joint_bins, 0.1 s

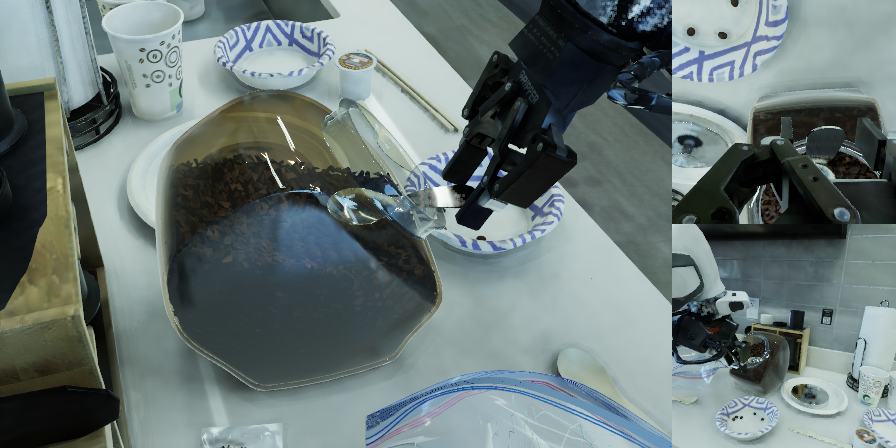R joints -1 -4 13 -153 -6 176 9, 520 115 120, 45 7 -89, -15 99 1, 52. Camera 590 610 503, 5 -76 -65, -100 -7 0

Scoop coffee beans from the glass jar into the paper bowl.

127 129 128 129 127 128 131 149
